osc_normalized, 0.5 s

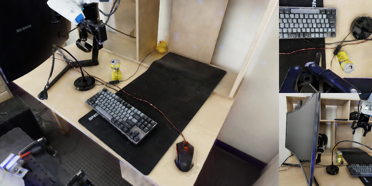R 507 59 326, 8 17 -98, 12 98 18, 88. Camera 86 -467 633, 61 44 -66, 58 -82 -1

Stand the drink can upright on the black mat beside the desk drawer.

[0.581, 0.334, -0.468, -0.142, 0.105, -0.382, -1.00]
